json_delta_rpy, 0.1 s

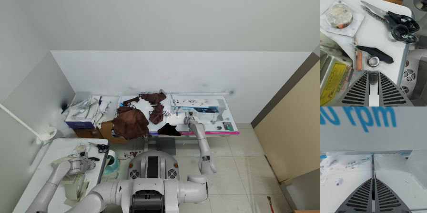R 733 -335 24, 71 -4 -70, -5 -100 0, 2. L 269 480 16, 30 8 -95, 26 -97 0, 21. Camera -129 -41 1233, 64 -2 -77, -1 -100 1

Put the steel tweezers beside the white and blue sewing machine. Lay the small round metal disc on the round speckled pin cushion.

{"right": {"position": {"x": -4.2, "y": -1.3, "z": 5.4}, "rotation": {"roll": -0.2, "pitch": 0.2, "yaw": 0.3}, "grip": 0.00}, "left": {"position": {"x": 3.2, "y": 0.5, "z": 9.6}, "rotation": {"roll": 0.1, "pitch": -0.3, "yaw": 0.0}, "grip": 0.00}}
